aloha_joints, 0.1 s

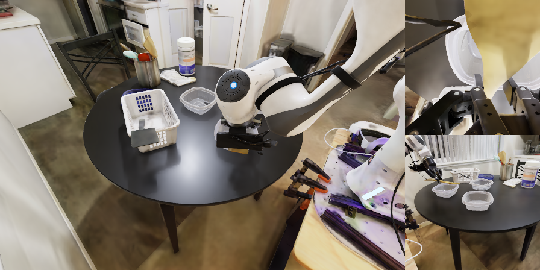R joints 65 13 -37 -136 -36 129 120, 448 109 108, 12 -60 -79, 90 40 -16, 30. Camera 251 613 558, 44 -58 -69, -79 -62 2
[1.141, 0.227, -0.637, -2.376, -0.634, 2.244, 2.102, 0.34]

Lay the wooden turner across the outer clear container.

[1.132, 0.311, -0.639, -2.329, -0.634, 2.285, 2.124, 0.00]
